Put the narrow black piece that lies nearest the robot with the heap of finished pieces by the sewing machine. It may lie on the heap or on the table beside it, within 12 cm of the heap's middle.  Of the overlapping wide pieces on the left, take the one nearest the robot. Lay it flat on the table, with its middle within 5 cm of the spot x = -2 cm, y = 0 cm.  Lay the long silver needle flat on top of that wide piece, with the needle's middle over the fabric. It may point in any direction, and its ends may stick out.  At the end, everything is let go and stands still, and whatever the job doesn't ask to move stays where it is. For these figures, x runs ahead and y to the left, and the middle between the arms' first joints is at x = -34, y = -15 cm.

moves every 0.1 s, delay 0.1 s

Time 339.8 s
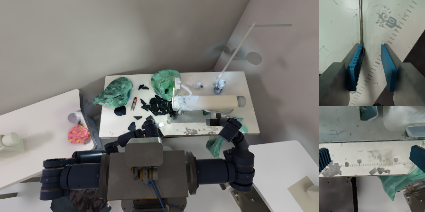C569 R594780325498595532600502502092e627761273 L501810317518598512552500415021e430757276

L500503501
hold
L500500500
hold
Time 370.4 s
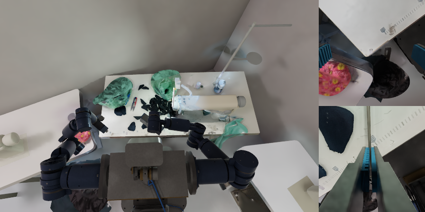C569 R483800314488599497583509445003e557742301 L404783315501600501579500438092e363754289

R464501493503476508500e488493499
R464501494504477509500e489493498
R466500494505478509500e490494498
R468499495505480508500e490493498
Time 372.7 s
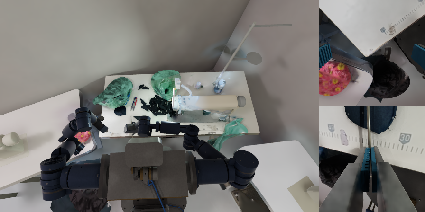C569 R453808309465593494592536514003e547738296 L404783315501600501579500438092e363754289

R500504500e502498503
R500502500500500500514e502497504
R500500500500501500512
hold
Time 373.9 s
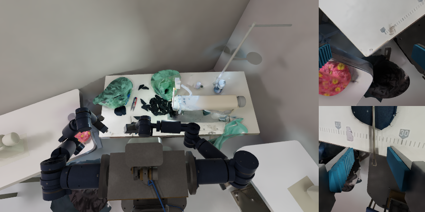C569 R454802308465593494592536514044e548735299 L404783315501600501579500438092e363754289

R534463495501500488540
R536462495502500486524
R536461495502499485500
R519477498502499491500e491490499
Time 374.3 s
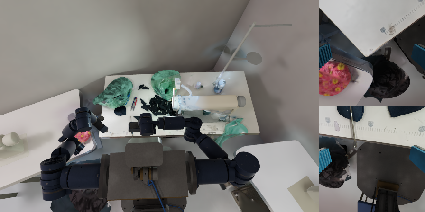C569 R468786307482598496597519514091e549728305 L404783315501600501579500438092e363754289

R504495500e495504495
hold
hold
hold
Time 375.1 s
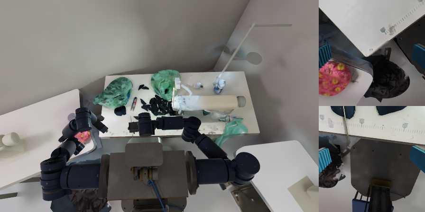C569 R471782307486599497598514515091e547726304 L404783315501600501579500438092e363754289

hold
hold
hold
hold
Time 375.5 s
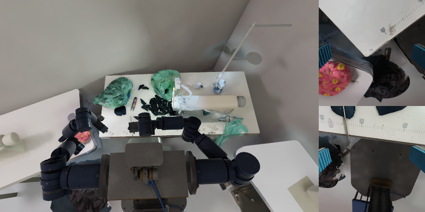C569 R471782307486599497598514515091e547726304 L404783315501600501579500438092e363754289

hold
hold
hold
hold
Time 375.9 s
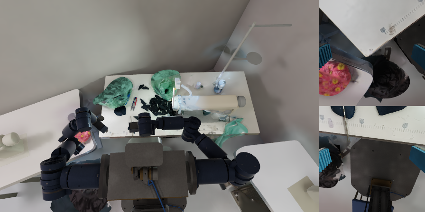C569 R471782307486599497598514515091e547726304 L404783315501600501579500438092e363754289

done
